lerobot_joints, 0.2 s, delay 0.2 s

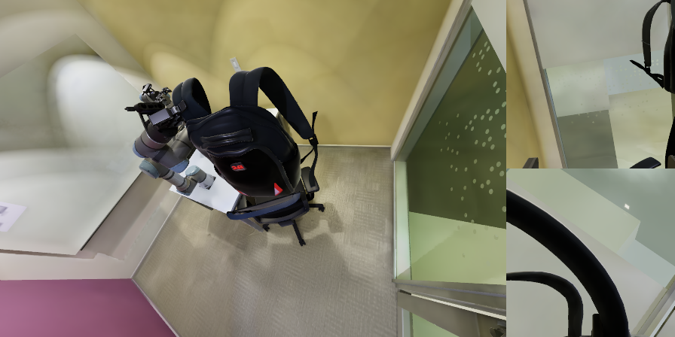R joints -90 -113 -51 -1 111 -35, 755 -320 838, 90 35 25, 12 -77 63, 12. L joints -80 -8 -85 -95 85 10, -92 104 684, 99 9 -14, 7 -98 -16, 87. Camera 1160 -546 978, -56 37 -74, 82 39 -42
{"right_j1.pos": -90.3, "right_j2.pos": -112.7, "right_j3.pos": -51.3, "right_j4.pos": -0.5, "right_j5.pos": 110.6, "right_j6.pos": -34.8, "right_grip.pos": 14, "left_j1.pos": -79.8, "left_j2.pos": -8.0, "left_j3.pos": -84.9, "left_j4.pos": -95.3, "left_j5.pos": 85.1, "left_j6.pos": 9.8, "left_grip.pos": 100}

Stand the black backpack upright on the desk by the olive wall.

{"right_j1.pos": -72.0, "right_j2.pos": -116.1, "right_j3.pos": -52.5, "right_j4.pos": 5.0, "right_j5.pos": 96.2, "right_j6.pos": -38.6, "right_grip.pos": 0, "left_j1.pos": -79.8, "left_j2.pos": -8.0, "left_j3.pos": -84.9, "left_j4.pos": -95.3, "left_j5.pos": 85.1, "left_j6.pos": 9.8, "left_grip.pos": 100}
